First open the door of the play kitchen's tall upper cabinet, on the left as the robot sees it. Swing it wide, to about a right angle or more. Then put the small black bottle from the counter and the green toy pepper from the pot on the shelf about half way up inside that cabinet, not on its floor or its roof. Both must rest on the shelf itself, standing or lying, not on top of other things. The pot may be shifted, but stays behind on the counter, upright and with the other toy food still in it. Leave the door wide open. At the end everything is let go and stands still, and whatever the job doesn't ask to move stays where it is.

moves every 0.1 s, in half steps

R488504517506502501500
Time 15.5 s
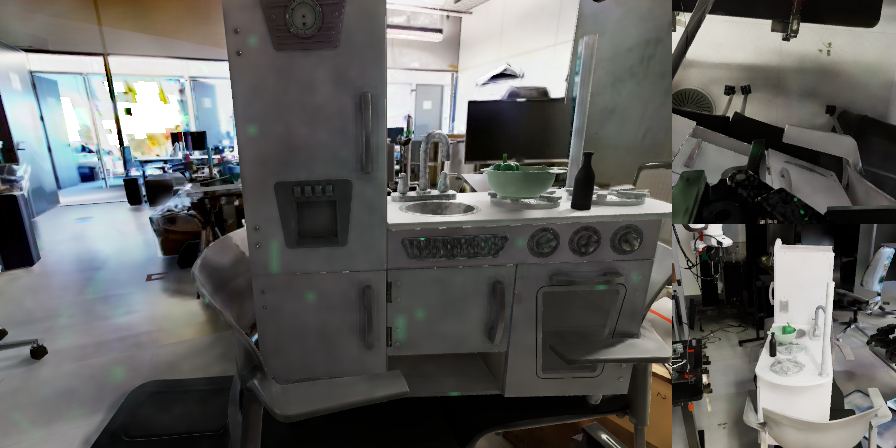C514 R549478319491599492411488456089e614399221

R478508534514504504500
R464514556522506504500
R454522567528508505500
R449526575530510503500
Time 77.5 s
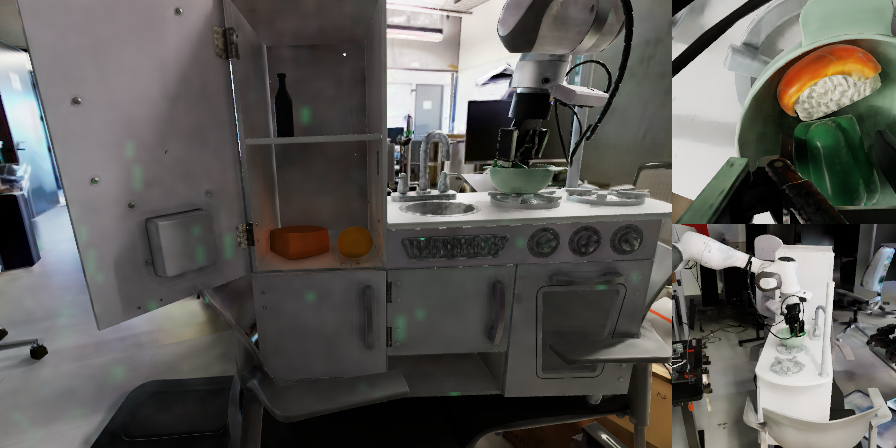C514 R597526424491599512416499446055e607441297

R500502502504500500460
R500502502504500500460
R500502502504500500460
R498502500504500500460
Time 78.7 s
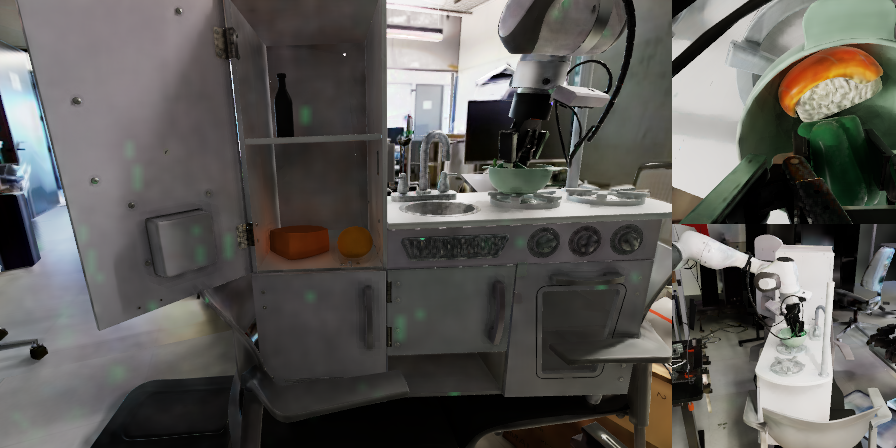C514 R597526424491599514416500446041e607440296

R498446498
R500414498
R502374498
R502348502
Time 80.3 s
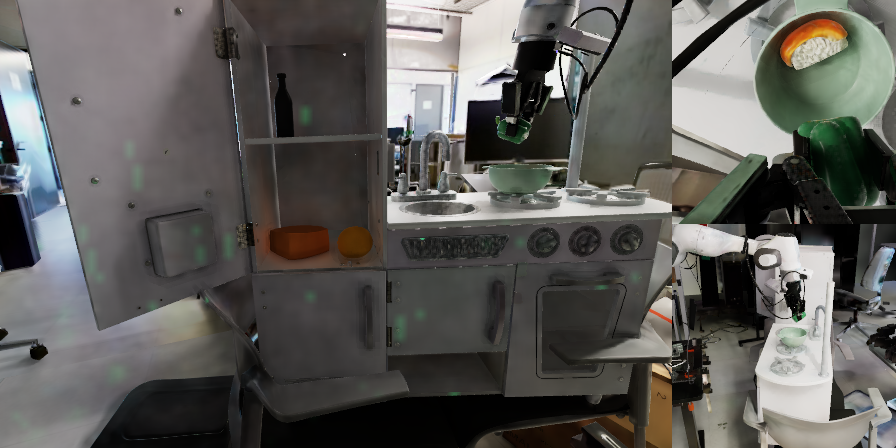C514 R597504424491599514416500446040e607437294

hold
hold
hold
hold
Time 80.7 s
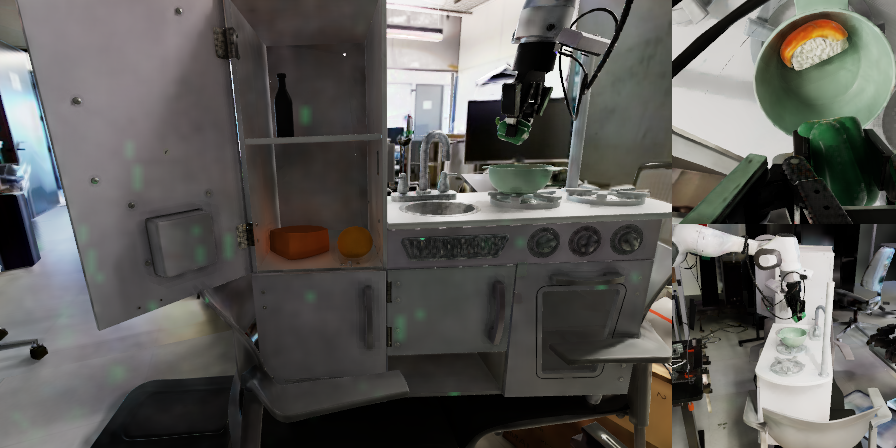C514 R597504424491599514416500446040e607437294

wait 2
R488496485506504503490
R477492471509506505490
R458486447517510510490
R443478419523512513490
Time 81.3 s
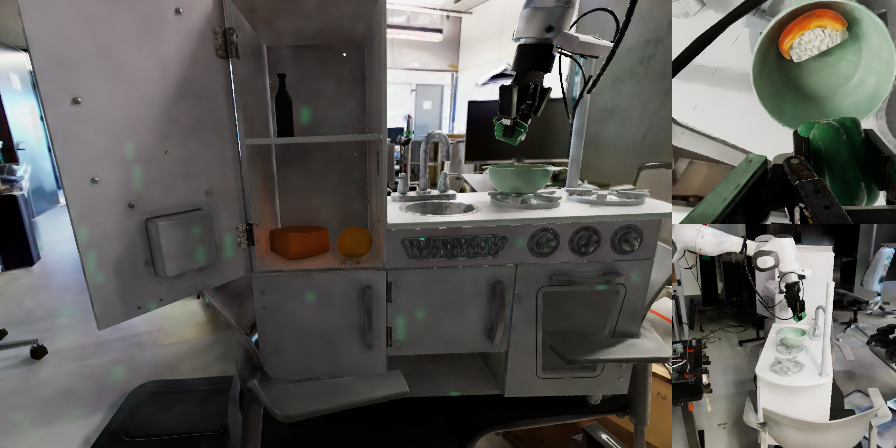C514 R594504425491597521414503449040e607432291

R436474402523512515490
R433474384522512517490
R433474376522512519490
R439478378522512517490
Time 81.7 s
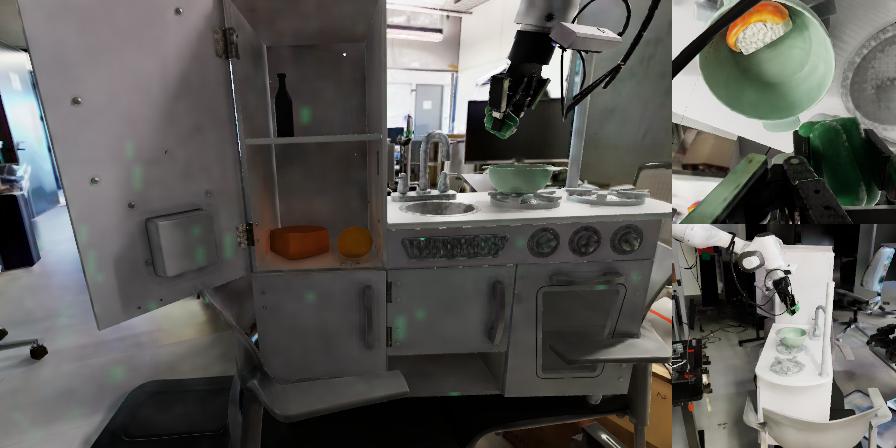C514 R585500416487593533411504454040e605419278

R439480378522512517490
R437482382522512517490
R438482388522512517490
R438482392522512517490
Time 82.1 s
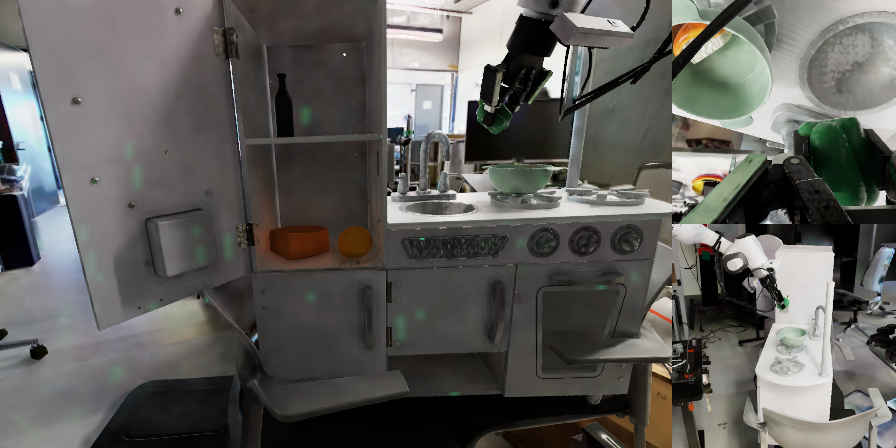C514 R575498405483588545409504459040e605410265

R435482396523510515490
R438482403521510514490
R434484406519508512490
R434482410517506512490
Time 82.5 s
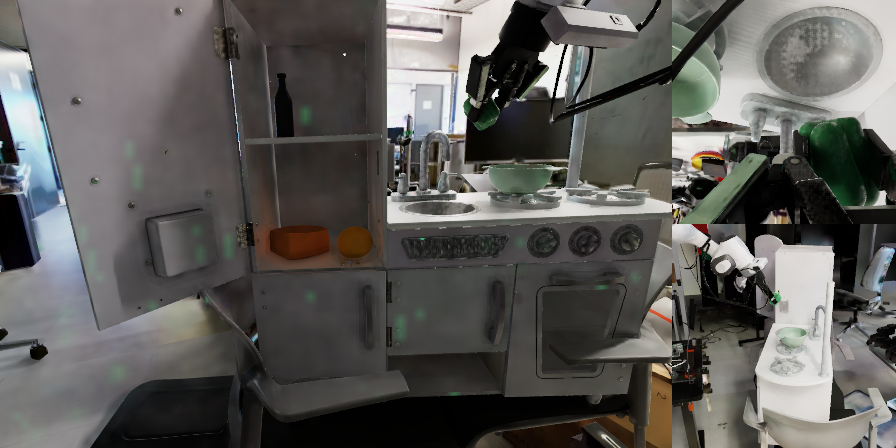C514 R564496395480582554407502463040e604405256

R437484418517504510490
R432484424515500510490
R429486430513498508490
R431486436511498507490
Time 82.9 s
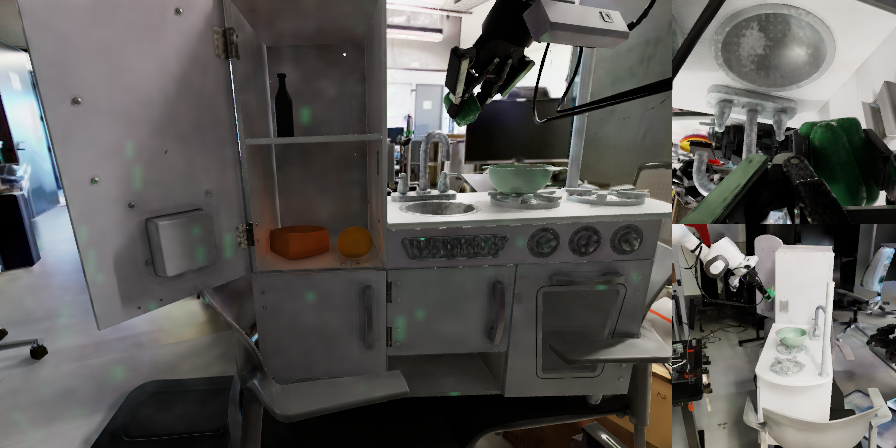C514 R552495386477577559407501463040e604404251

R426488443509496505490
R423490451508494505490
R426492458506492505490
R423492465506492505490
